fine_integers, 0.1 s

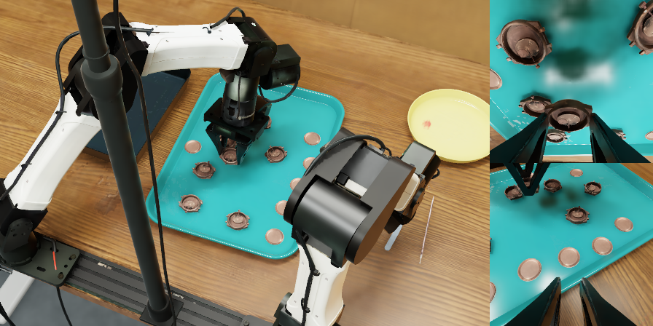R 296 -193 66, 37 71 -60, 89 -45 3, 14. L 309 -10 53, -22 6 -97, -10 -99 -4, 37. Camera -343 -303 999, 55 22 -81, 38 -93 0
29590,-19310,6598,-20944,-13130,-10633,1445,30947,-964,5321,-30716,1414,3527,3669

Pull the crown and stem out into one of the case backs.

29473,-15600,6895,-20026,-12592,-10816,1419,31790,50,7528,-31191,-2626,3030,2550
